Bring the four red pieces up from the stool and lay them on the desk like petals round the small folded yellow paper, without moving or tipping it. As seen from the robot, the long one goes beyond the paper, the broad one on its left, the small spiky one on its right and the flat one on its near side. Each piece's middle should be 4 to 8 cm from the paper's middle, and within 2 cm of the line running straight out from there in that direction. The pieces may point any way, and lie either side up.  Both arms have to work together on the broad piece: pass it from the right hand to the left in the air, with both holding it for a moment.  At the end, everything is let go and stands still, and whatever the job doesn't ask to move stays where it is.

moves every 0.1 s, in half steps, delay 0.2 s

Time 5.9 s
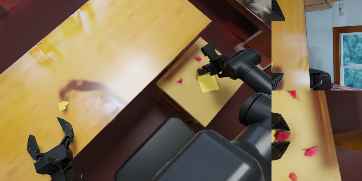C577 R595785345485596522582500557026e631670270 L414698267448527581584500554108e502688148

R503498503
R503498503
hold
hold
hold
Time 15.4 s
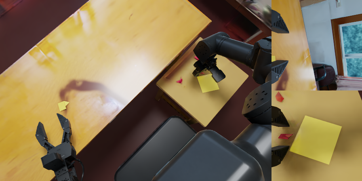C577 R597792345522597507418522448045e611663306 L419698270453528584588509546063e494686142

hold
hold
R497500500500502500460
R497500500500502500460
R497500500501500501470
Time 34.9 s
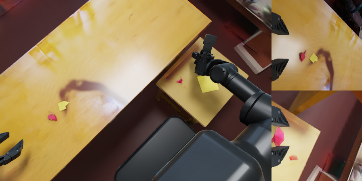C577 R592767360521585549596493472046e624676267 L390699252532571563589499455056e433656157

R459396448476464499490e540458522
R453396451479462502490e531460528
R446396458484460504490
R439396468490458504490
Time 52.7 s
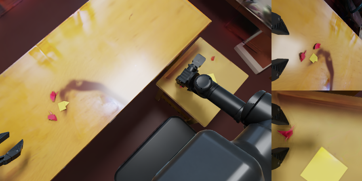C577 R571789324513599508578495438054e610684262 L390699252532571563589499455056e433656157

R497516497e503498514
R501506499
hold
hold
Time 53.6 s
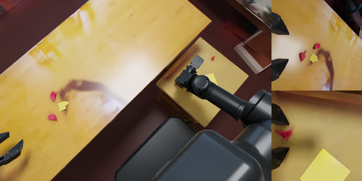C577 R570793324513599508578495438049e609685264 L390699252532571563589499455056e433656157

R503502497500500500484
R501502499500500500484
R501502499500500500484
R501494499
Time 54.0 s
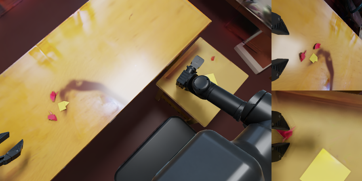C577 R571793324513599508578495438031e610684264 L390699252532571563589499455056e433656157

R501486499
R501466501
R499450504
R499466504
R499488504e510494507
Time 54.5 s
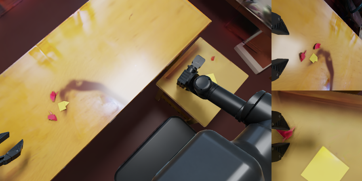C577 R571788323513599508578494438031e612684263 L390699252532571563589499455056e433656157

Re506496508
hold
R496498501
R496498501
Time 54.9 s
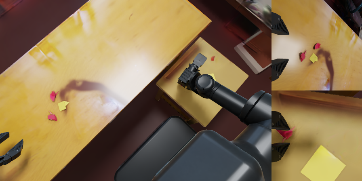C577 R571786323513599508578494438031e614683263 L390699252532571563589499455056e433656157

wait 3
R500512500
R500524500
R501526499
R499522499
R499516499
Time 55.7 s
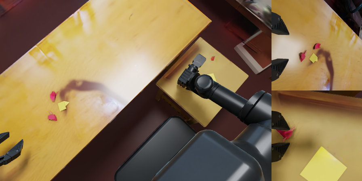C577 R571788324513599508579495438031e613683264 L390699252532571563589499455056e433656157

R500514497
R500508500
hold
hold
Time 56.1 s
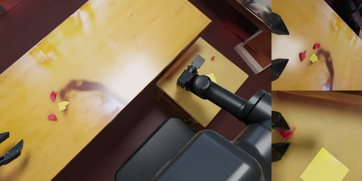C577 R571791323513599508579495438031e611684264 L390699252532571563589499455056e433656157

hold
hold
R500500497500500500522
R500500497500500500522
R500500500500500500518
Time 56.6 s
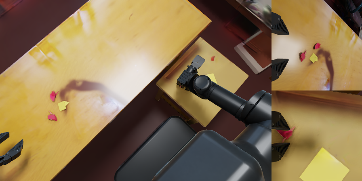C577 R571791324513599508578495438032e611684264 L390699252532571563589499455056e433656157

R500500500500500500507
hold
hold
hold
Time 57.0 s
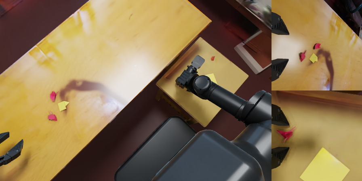C577 R571792323513599508578495438051e611684264 L390699252532571563589499455056e433656157

hold
R500500500493504504500
R500502497489508509500
R503500503483514514500
R501500501476516519500
R506498508477516517500
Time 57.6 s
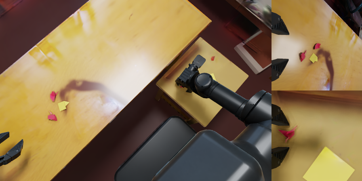C577 R570792322508600501576495436051e611684266 L390699252532571563589499455056e433656157

R506500508477514514500
R503500506480512511500
R503498508485512510500
R501500504489508509500
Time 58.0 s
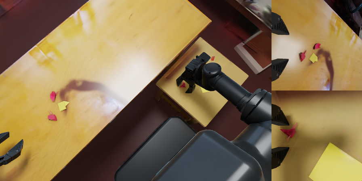C577 R570792321495598483570492429051e611683271 L390699252532571563589499455056e433656157

R503500506493506504500
R501498507
R501498507
R501498504
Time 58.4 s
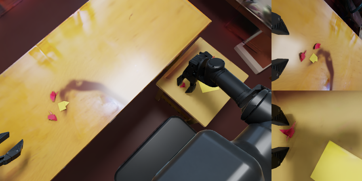C577 R570793321489597476567490427051e609683275 L390699252532571563589499455056e433656157

R503498503
hold
hold
hold
hold
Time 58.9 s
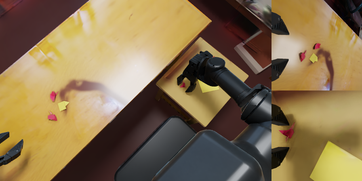C577 R570792321489597476567490426051e609683275 L390699252532571563589499455056e433656157

R500500500500500500462
R500500500500500500462
R500500500500500500471
R501502499499500499485
R500502497499500499485
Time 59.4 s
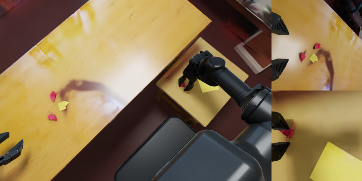C577 R570792322488597477567490426029e609682275 L390699252532571563589499455056e433656157

R499502499500500500485
R499494499
R500486500
R499466501
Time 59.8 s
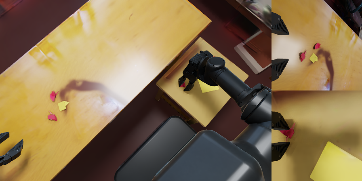C577 R570792322489596476567490426029e609682275 L390699252532571563589499455056e433656157

R497450503
R497466503
R499490501
R499498499
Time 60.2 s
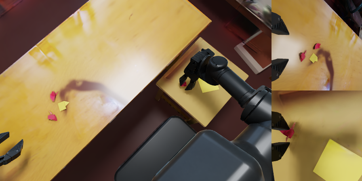C577 R570786322489597476567489426029e612682273 L390699252532571563589499455056e433656157

R497498500
R496498501
R496498501
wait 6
R501482501500496503490
R501466501500494503490
R510446507506484506490
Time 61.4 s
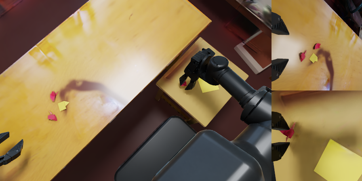C577 R569784321488596476567490427029e613681272 L390699252532571563589499455056e433656157

R511430508509476511490
R520420511510466515490e572450515
R520414514511460517490e577440525
R521412515516456515490
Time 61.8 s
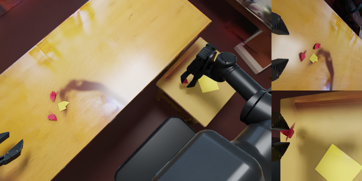C577 R569772322484596478577498436029e620677272 L390699252532571563589499455056e433656157

R514412514517456517490
R507408516517456517490
R500402520517458517490e545438528
R486394520519462518490e537442528
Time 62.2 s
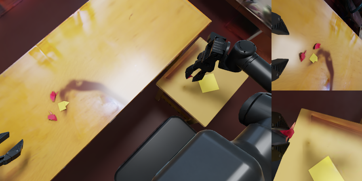C577 R571753325477595482592515463029e633666276 L390699252532571563589499455056e433656157

R478388520518464515490
R458390517516470513490
R446392517514478511490
R431400513511484508490
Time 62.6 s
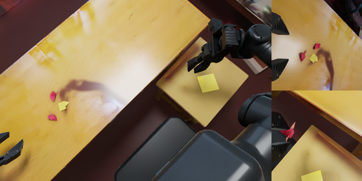C577 R566731329468594486595531491029e639656281 L390699252532571563589499455056e433656157

R421406512509488508490e498458554
R408416505506490508490e491452567
R404426501506492506490
R392440489501492507490
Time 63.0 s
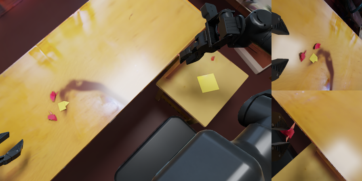C577 R551711331463592488593538502028e639649291 L390699252532571563589499455056e433656157

R385450485499492507490
R384468481500492506490
R384480475500490506490
R388494468499486504490
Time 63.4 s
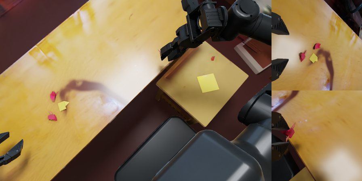C577 R528699329458590487590543505028e632642306 L390699252532571563589499455056e433656157

R377500471499486507490e394614525
R353502461499484513490e374630514
R357504454499484513490
R374514460500486508490
